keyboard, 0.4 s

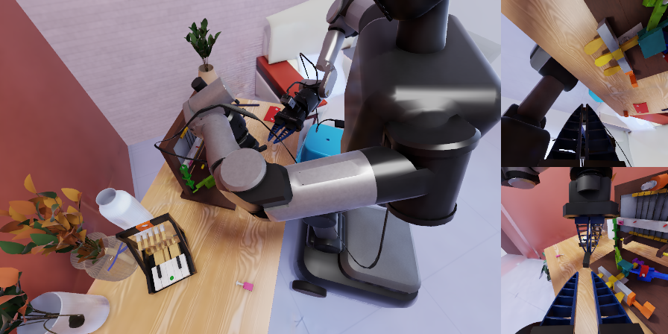R 79 580 515, -63 21 -75, -72 21 67, 21. L 11 582 458, 43 90 13, -58 16 80, 5. Camera 796, -1 83 56, 100 1 0

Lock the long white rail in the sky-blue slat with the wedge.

L> d6 f2 s5 k1 q2 l3 x5
